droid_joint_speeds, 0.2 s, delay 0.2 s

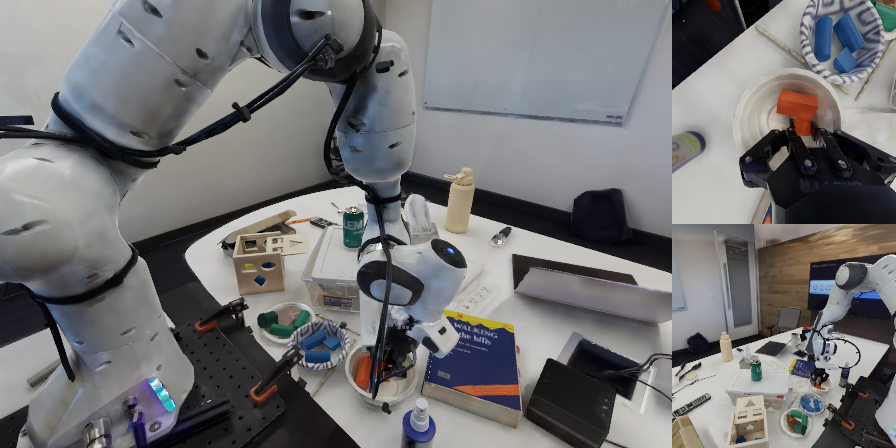R joints -27 46 2 -127 28 158 -8, 398 -163 30, -11 28 -95, 72 68 11, 30. Camera -20 -459 646, 62 64 -45, 71 -70 -2

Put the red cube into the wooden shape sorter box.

[0.05, -0.24, -0.12, -0.05, -0.06, -0.21, 0.04, 1.00]
